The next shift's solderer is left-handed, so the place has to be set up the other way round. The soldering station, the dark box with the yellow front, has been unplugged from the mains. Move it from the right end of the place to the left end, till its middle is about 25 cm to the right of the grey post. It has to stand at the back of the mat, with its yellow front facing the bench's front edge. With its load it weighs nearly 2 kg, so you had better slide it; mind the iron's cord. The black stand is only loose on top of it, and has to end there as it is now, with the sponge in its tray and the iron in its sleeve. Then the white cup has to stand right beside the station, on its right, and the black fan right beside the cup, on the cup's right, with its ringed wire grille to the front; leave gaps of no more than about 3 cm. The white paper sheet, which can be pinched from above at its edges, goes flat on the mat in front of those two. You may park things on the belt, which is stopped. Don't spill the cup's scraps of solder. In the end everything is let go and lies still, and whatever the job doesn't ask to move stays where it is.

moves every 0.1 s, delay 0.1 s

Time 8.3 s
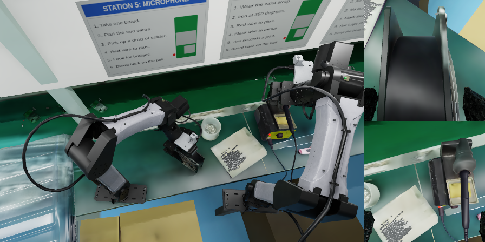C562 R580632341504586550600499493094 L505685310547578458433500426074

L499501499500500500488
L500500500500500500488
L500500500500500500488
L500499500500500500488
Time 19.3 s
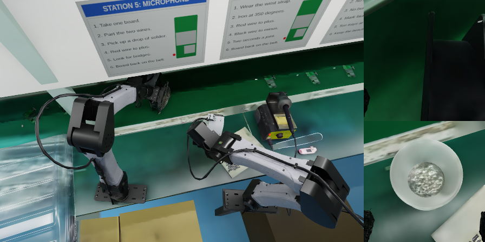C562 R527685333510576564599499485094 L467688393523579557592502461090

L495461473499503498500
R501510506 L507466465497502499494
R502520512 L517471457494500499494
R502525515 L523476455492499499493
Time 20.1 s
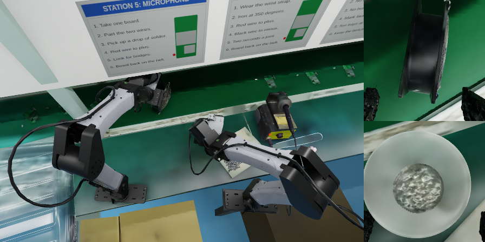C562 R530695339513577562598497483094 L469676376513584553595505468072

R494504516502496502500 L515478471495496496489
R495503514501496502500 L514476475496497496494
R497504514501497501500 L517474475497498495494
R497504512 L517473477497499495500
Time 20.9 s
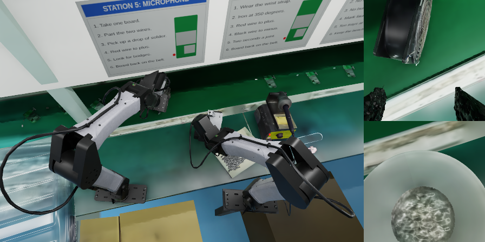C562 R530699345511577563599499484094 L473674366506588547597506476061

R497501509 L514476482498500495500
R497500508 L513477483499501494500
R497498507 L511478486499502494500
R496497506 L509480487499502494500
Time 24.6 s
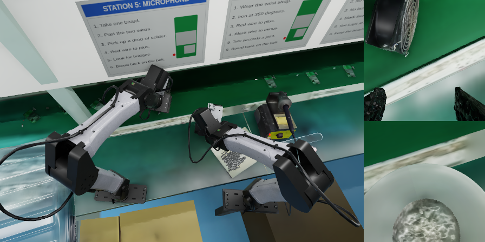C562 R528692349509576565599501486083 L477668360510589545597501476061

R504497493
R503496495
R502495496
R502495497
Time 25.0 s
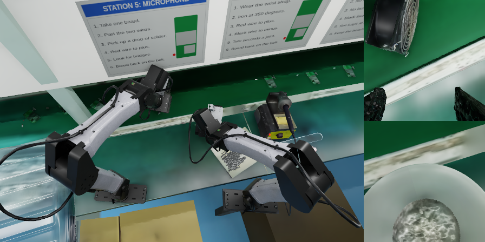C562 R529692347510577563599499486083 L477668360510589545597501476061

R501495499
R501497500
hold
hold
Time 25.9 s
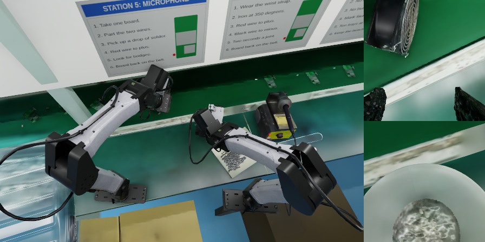C562 R530691347510577563599499486083 L477668361510589545597501476061

hold
R509500512500503500500
R519501524500506500500
R525502530500508500500
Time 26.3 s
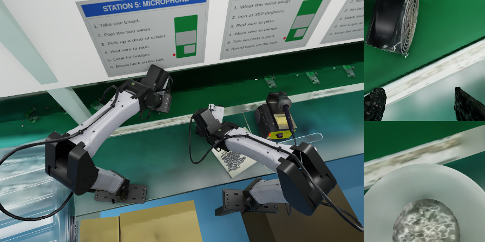C562 R531690348511576564599500484083 L477668361510589545597501476061

R527508533498507499500
R523512534498505500500
R520511534498504501500
R520510536499504501500
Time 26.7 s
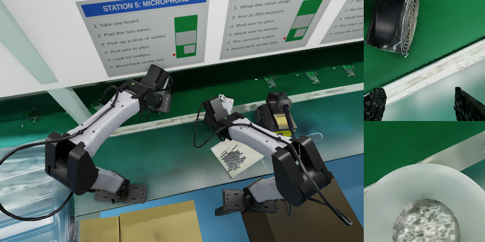C562 R541690358520576562596498471083 L477668361510589545597501476061

R519509537499504502500
R518510536499503502500
R520511536499504502500
R521512537499504502500
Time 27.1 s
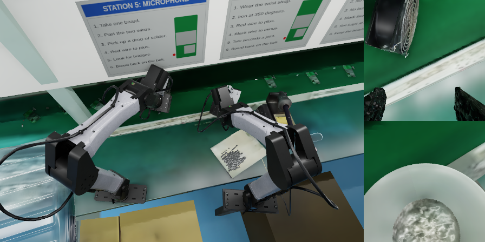C562 R549690368526576560592499462083 L477668361510589545597501476061

R521512536499504501500
R522512536499504501500
R523513536499504502500
R523514535498504502500
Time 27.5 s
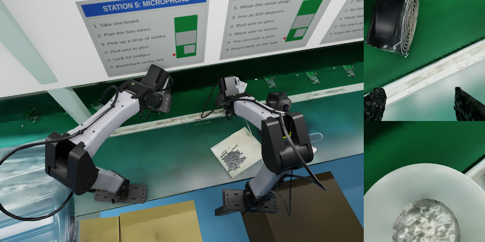C562 R558690379531575558588499453083 L477668361510589545597501476061

R524515534498504502500
R524517534497505501500
R523519530496504501500
R525522529495505501500
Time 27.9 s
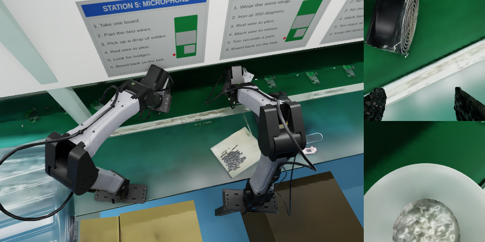C562 R566689392536574557584501446083 L477668361510589545597501476061

R527525526494506501500
R527527525494507501500
R518526513493504501500
R514531507493503501500
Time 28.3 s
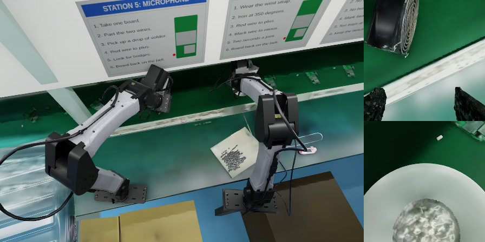C562 R573690403540573555580502440083 L477668361510589545597501476061

R511535503494501501500
R512537506495501501500
R511534504495501501500
R509529506497500501500
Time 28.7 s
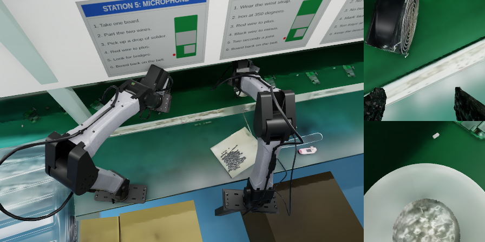C562 R576695404541575551579499438083 L477668361510589545597501476061

R506525507
R505525507
R506527507
R506527507
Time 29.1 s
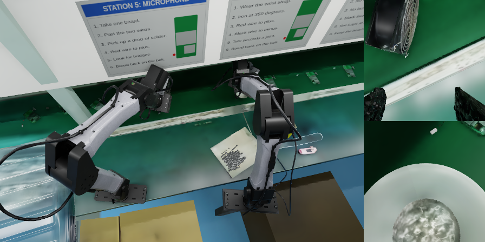C562 R577698405541576550578498438083 L477668361510589545597501476061

R506527507
R505526507
R504524506
R504521505
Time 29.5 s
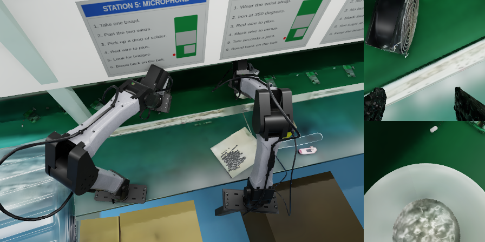C562 R578700405542576550578499437083 L477668361510589545597501476061

R504519505
R504518505
R502517503
R500510502
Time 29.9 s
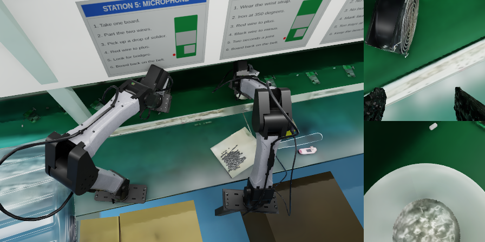C562 R579704406542576549578498437083 L477668361510589545597501476061

R498503502
R498502501
R499502499
R500502499
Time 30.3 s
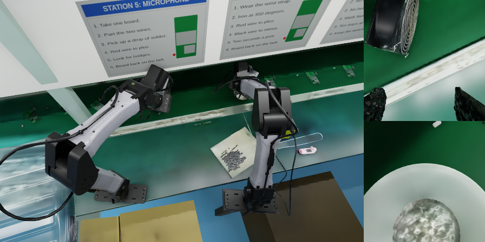C562 R579705407540576550579499438083 L477668361510589545597501476061

R500502498
R500501498
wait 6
R500501499500501500514
R500501499500501500511
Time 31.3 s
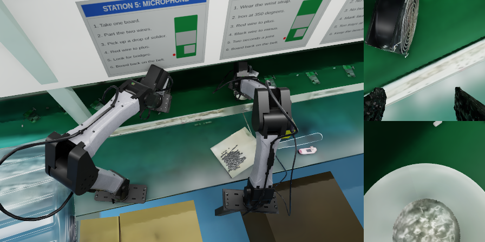C562 R579705407540577550579499438085 L477668361510589545597501476061

R500501499500501500508
hold
R500501498
hold
R494490491
R488478483
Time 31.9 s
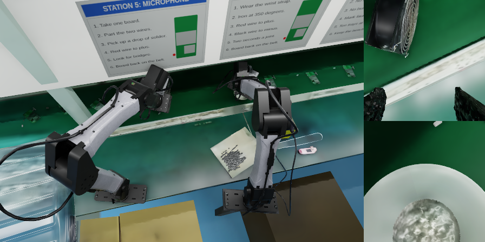C562 R579705407540577550579499438094 L477668361510589545597501476061

R490477483
R486462481
R485451480
R489458480
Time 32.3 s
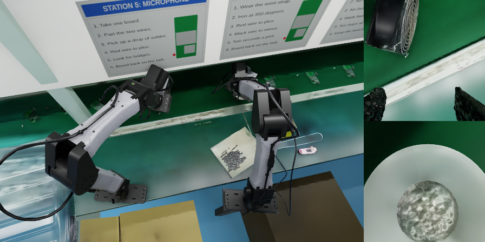C562 R575703403540577550579499438094 L477668361510589545597501476061

R493456480501502503500
R498455480501503507500
R500450478502503510500
R498455483502502509500
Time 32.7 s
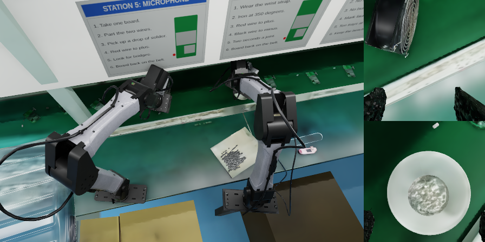C562 R573692400538577551578502437094 L477668361510589545597501476061

R499451485504502511500
R498451486503502512500
R497443485505502514500
R496447489505502511500
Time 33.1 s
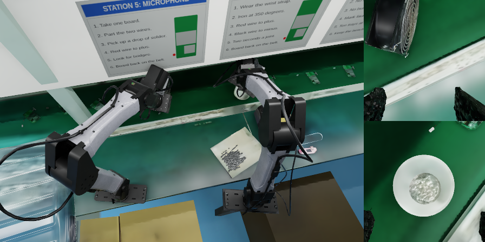C562 R573682397533579551576510435094 L477668361510589545597501476061

R496445487506502512500
R495446485505502513500
R496443482505502514500
R497449484505502512500
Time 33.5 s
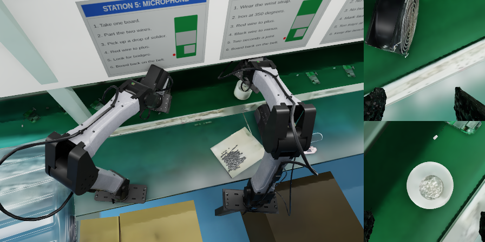C562 R572670395527579554572520434094 L477668361510589545597501476061

R503449481506502513500 L510502488497496499500
R509452477506502515500 L519504477493493497500
R514451474506502517500 L526506467490490495500
R521455473508502518500 L525509462488487496494
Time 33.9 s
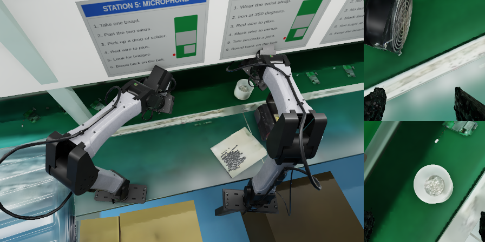C562 R576660392521580557566531432094 L482667358512589544597498477061

R524463473509501518500 L520511460486485496494
R526472472508500518500 L518511460486484497500
R514484477505498514500 L509509469488486499500
R512491478504497514500 L510508469488486499500
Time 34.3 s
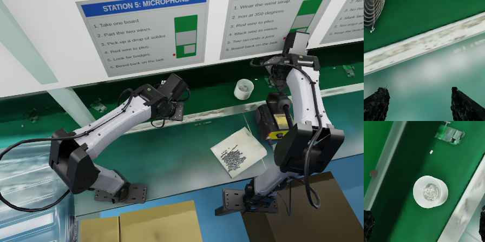C562 R589650386515577562555545430094 L491669348515592536598490486056

R514493477505496514500 L513508466488486499500
R520490474507496515500 L518509460486486498500
R517486479507496511500 L512509467488488499500
R513483482509495510500 L510509467488487499494
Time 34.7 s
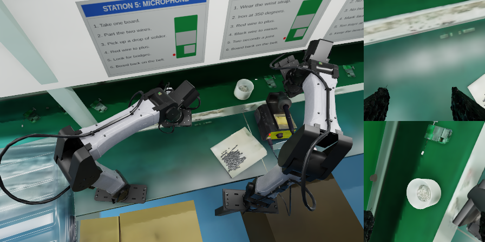C562 R600652380508578562545553428094 L498670340516594530599485497056

R512484482509494511500 L513509464487487498494
R518485479510495512500 L518510459485487498495
R515484482508496509500 L512508466487489499500
R512486483508495510500 L511509467487488499495
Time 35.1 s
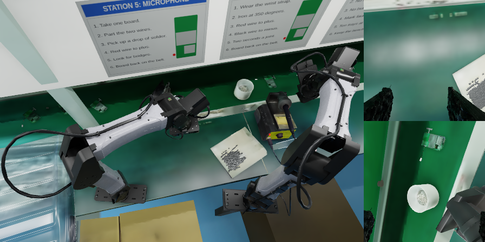C562 R611651374502575567537561430094 L505672332518595524598480507049

R511488483508493512500 L513509464486488499500
R519489481509494514500 L518510459485488498500
R516491485507495511500 L512509466487490500500
R512493488508495512495 L514512469488488500500
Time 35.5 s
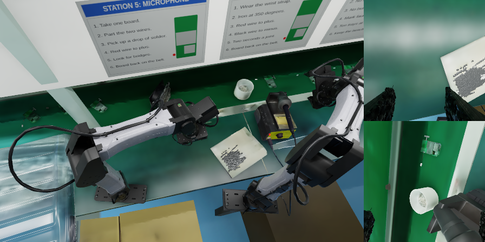C562 R621650368498571571529568433094 L512673324521596516596476518045

R509494488509494513495 L519514470488486500500
R512493487509494514500 L523517468488486500500
R512495486508496512488 L527521472490486502500
R503497489508495510494 L530522479493485502500
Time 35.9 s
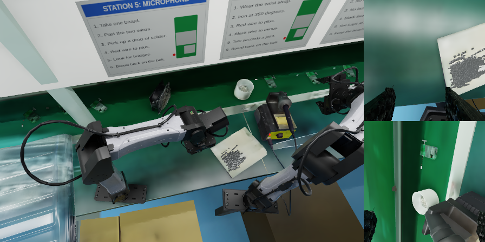C562 R629652363492567574520574435087 L519678316520598509593478530045

R494497491508494509488 L532522484495486503500
R491497494507494508490 L521517488496488503500
R490502494505495508488 L516515491497489503500
R490506494504495508488 L512513493498490503500
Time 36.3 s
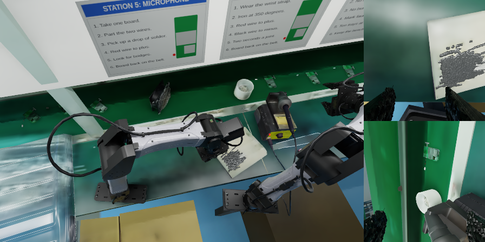C562 R632651361489563577517578439070 L529684312518598506590481540045

R489507495503495508488 L512514492499492503500
R491506495504496507489 L509514492499493504500
R490504495504496507493 L506512493500494504500
R490503496504496506500 L504509495500495504500
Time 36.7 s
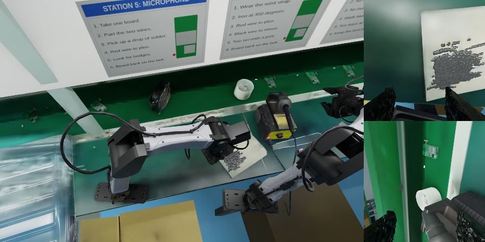C562 R632654359487562577514578439054 L534687311517598506587482546045

R491500497504496505500 L503509496500495504500
R492499498504496504500 L502510496501496505500
R492500498504496504500 L501511495501496505500
R492501497504496505500 L500510495501497505500
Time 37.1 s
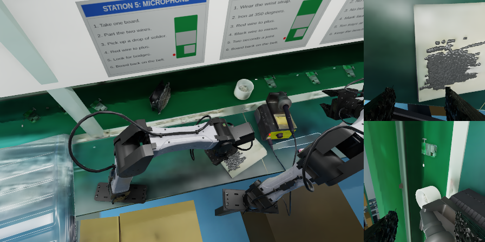C562 R633654358486562577512579440052 L537689311517598505585482550045

R491501498504496505500 L498508496501497505500
R492500499504496504500 L496506497501498505500
R491499500504496504500 L494505497501498505500
R491499500504496504500 L493505496501498505500
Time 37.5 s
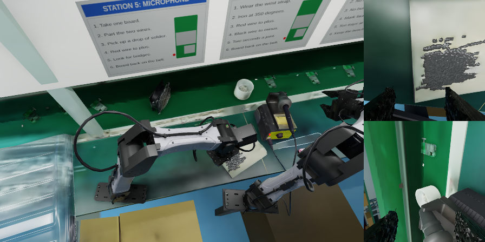C562 R633655358485561578511579440052 L539690311517598506584482551045

R491499500504496504500 L493506496501499505500
R493499500504496503500 L493506496501499505500
R495498500503497502500 L493505496501499505500
R496499500 L493504498500499504500
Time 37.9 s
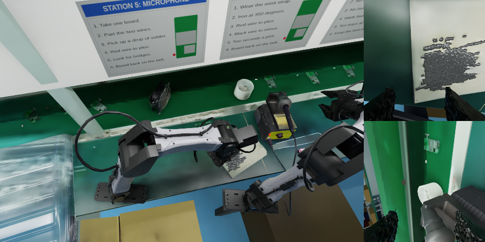C562 R631655358482559579512581443052 L539690310517598506584483551045

R497500499 L493502499500499503500
R498501499 L494501499
L495501499
L496501499
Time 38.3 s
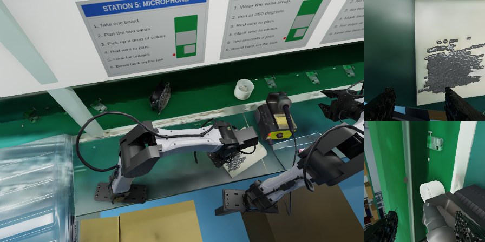C562 R631654358481557580512582444052 L538691310514599507584484552045

L497501499
L498501500
hold
hold
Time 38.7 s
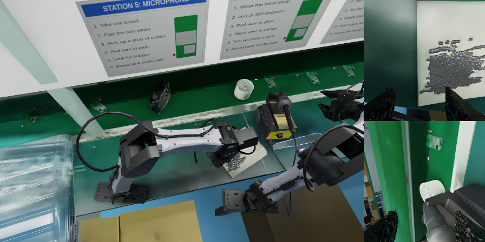C562 R630654358480557580512582444052 L538691310514599507584485552045

hold
hold
hold
hold
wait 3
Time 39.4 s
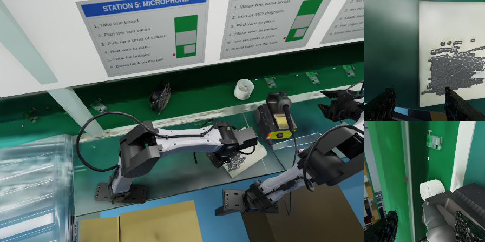C562 R630655358480557579511582444052 L537691310513599507584485552045

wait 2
L504511500499500502500
L507522501497500504500
L507523501497500504500
L509526501497501503500
L512520502497501501500
